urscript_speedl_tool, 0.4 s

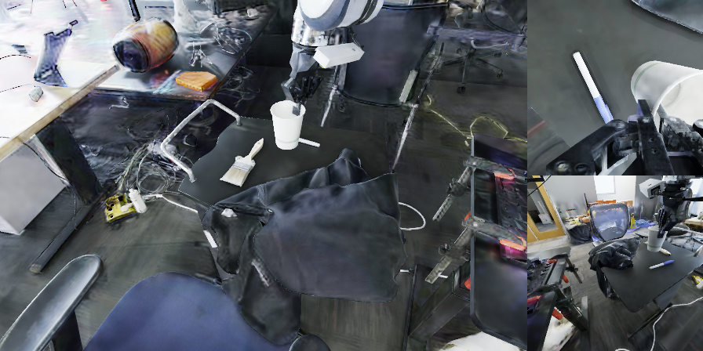R 84 406 671, -10 99 -10, -74 -14 -66, 7. Camera 547, -1 69 72, 100 2 0

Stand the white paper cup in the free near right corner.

speedl(in_tool([0.050, -0.128, -0.026, -0.01, -0.09, 0.48]), a=5)
rq_move(235)
